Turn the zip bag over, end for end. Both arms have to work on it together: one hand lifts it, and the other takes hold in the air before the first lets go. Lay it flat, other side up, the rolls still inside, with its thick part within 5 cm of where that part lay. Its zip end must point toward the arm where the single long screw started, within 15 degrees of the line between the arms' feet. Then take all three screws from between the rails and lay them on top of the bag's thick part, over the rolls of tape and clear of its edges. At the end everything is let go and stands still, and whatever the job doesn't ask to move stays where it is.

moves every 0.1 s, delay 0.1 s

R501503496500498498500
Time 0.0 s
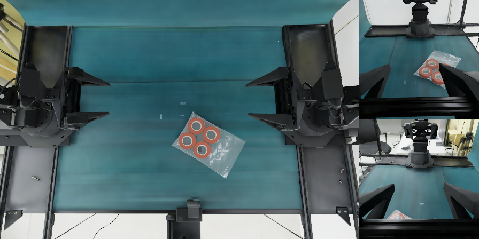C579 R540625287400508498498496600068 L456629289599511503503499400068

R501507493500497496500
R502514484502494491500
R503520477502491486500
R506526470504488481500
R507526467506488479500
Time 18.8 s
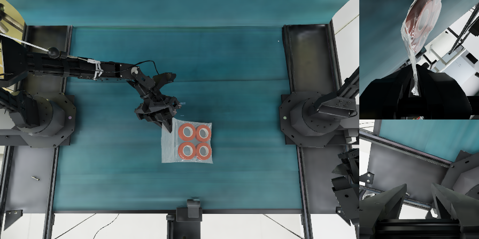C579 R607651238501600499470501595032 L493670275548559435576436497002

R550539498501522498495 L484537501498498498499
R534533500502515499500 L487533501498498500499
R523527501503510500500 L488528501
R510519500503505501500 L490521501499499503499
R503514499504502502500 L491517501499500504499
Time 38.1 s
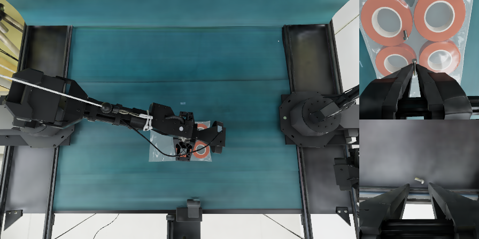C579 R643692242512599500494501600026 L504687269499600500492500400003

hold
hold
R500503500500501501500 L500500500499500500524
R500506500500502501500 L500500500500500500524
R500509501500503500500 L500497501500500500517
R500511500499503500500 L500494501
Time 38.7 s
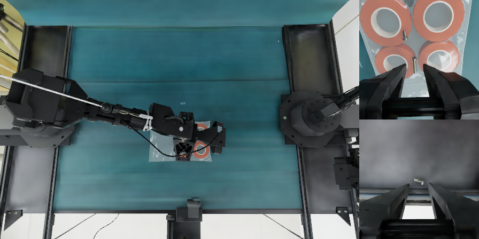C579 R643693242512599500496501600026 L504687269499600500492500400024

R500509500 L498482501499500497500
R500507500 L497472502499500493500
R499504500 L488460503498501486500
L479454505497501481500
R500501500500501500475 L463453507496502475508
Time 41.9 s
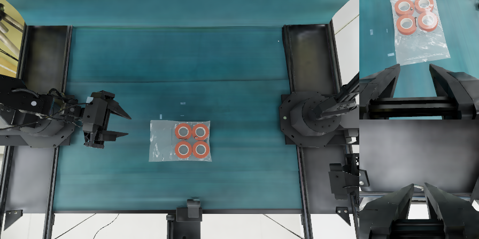C579 R627679237511599499496501600013 L463655275573567489486499401041

R427483498
R426487505500499501490
R426490509499499501490
R426494514500499502490
R427497517
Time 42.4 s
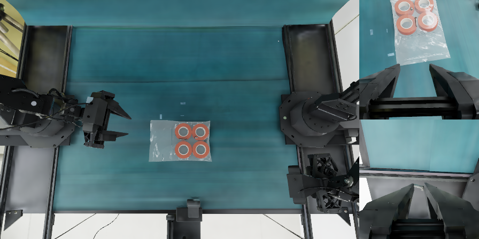C579 R594673237509600499493502600013 L463655275573567489486499401041

R427500520501499501490
R427503521500499501490
R427505523500499502490
R427507524500498502490
R427509525
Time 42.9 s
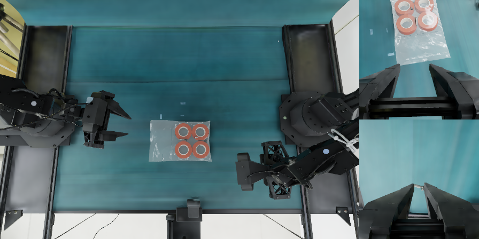C579 R562673246507600500491501600013 L463655275573567489486500401041

R428510525499498502490
R428512526
R428513526499499503490
R434515524500498503490
R440516523500498502490
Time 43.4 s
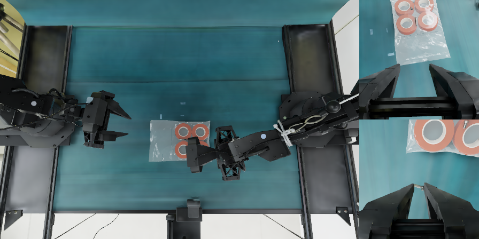C579 R531679257505600500489501599013 L463655275573567489486500401041

R454516517
R465516512
R479513505
R489511501499499503490
R494507499499499503490
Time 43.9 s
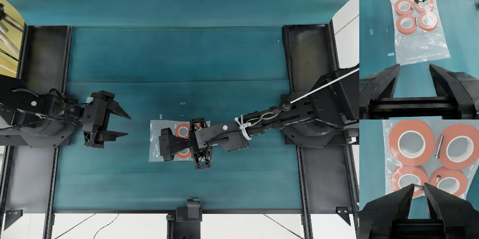C579 R515687264505600500488500599013 L463655275573567489486500401041

R497504499
R500502499
hold
hold
hold
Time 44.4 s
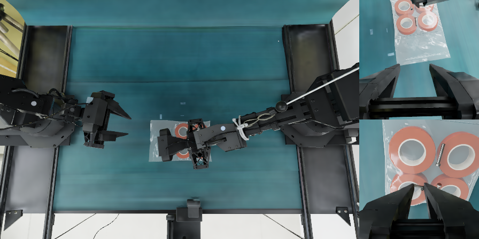C579 R514689263503600500488501599013 L463655275573567489486500401041

R502499499
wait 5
R499498500
R499498500
hold
R500498500500500500514
R500498500500500500514
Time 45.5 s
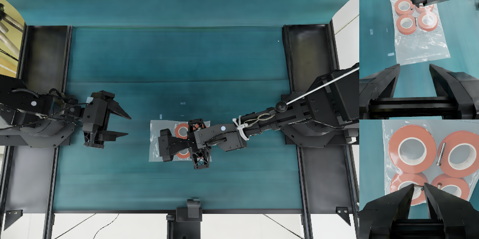C579 R514689264503600499487501599014 L463655275573567489486500401041

R500498500500500500511
hold
hold
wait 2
R499496500
R499492500
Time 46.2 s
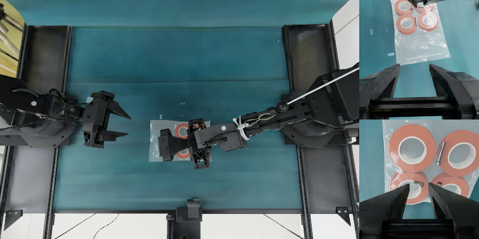C579 R515689264504600500487501599025 L463655275573567489486500401041

R501478500499499506500
R501465501498498511500
R513453503496497520506
R524449506494496527506
R539450509493495534508
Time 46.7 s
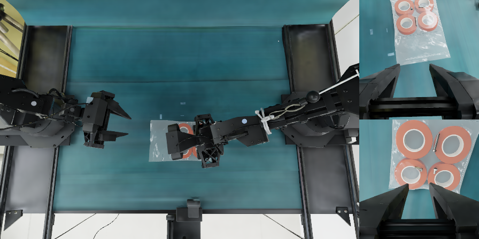C579 R517675264487599496484502599029 L463655275573567489486500401041

R551455512493495537505
R554468513494496536508
R553479513495497534506
R539491509497498525500
R527499507498499517500
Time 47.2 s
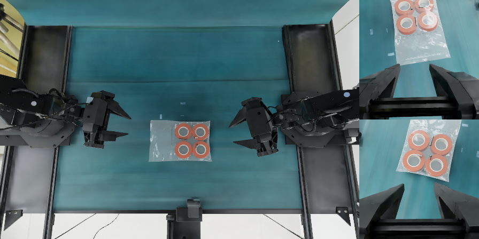C579 R539655269437576484476501597041 L463655275573567489486500401041

R513506503499500507500
R504508501
R499509500
R498509499
R498509499
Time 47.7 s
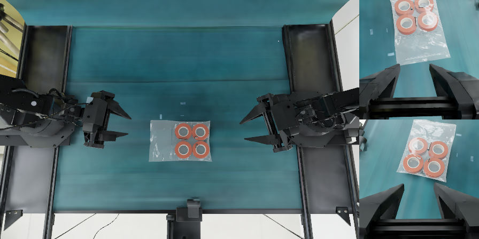C579 R544653271428567482475500597041 L463655275573567489486500401041

R498509499
R499508499
R499505499
R499502499
hold
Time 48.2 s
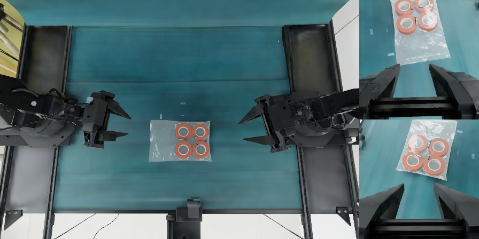C579 R543655271430569483476500597041 L463655275573567489486500401041

hold
hold
hold
hold
hold
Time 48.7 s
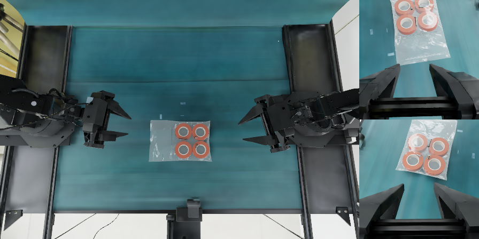C579 R543655271430569483476500597041 L463655275573567489486500401041

hold
hold
hold
hold
hold
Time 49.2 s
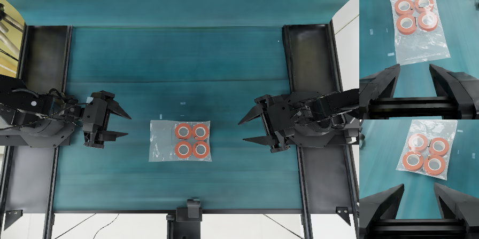C579 R543655271430569483476500597041 L463655275573567489486500401041

hold
hold
hold
hold
hold
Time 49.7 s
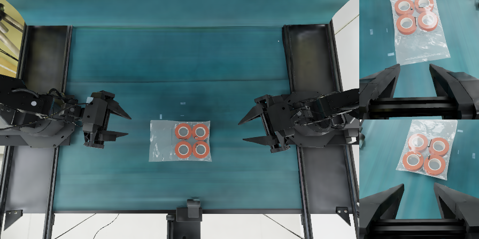C579 R544655271430569483476500597041 L463655275573567489486500401041

done
